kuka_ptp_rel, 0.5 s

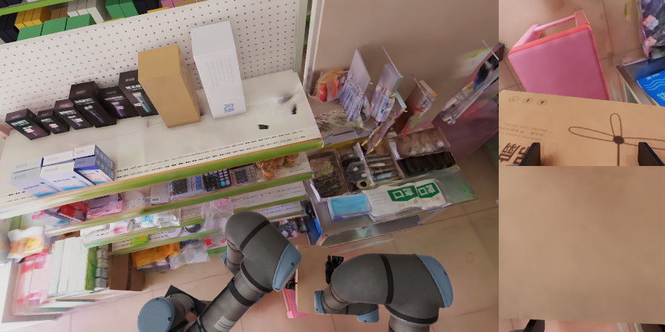R joints -67 -146 -131 12 106 -89, 412 -189 -528, -4 29 -96, 93 36 7, 88. L joints -112 -152 -131 30 78 -134, 351 -43 -531, 18 -30 -94, 93 36 7, 88. Camera 190 -21 868, 37 26 -89, 43 -90 -9

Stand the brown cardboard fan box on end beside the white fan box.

R: PTP_REL {A1 0.15, A2 4.00, A3 -2.01, A4 0.53, A5 0.33, A6 -0.69}
L: PTP_REL {A1 -0.61, A2 4.42, A3 -2.52, A4 -0.17, A5 2.18, A6 -0.95}
